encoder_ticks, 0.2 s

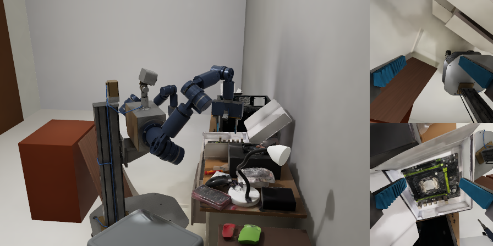R joints 56 76 131 63 148 -96 -22, 425 -345 154, 0 0 -100, -76 66 0, 92. L joints -136 -54 127 -131 -74 128 -73, 401 428 -107, 1 0 -100, 0 -100 0, 92. Torso joints 378. Base. Camera -397 -1852 817, 34 88 -34, 93 -36 0
2682,2910,3537,2767,3733,958,1799,92,498,1434,3496,557,1207,3503,1223,92,378,0,0,2048

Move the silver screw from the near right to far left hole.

2682,2910,3537,2767,3733,958,1799,92,498,1434,3496,557,1207,3503,1223,92,378,10,-1,2055
